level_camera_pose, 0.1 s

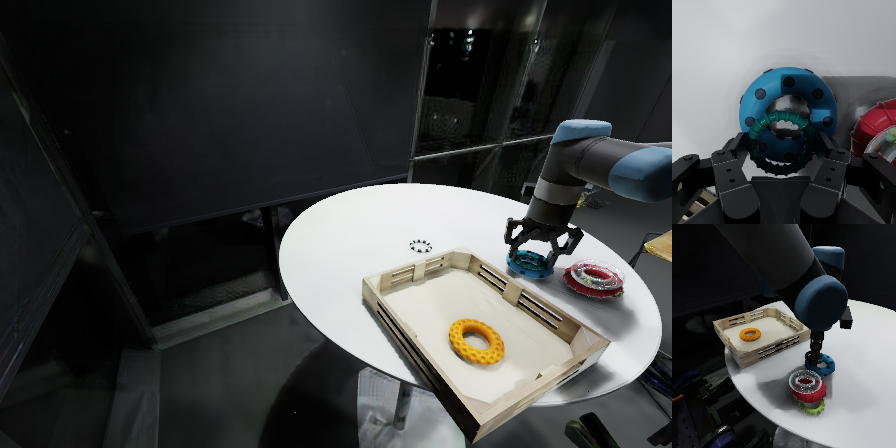R 449 387 510, 1 100 0, 91 -1 -42, 60. Camera 430, -1 49 87, 100 2 0
R612597377501600500591499458060

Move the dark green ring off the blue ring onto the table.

R612594378501600500591500458020
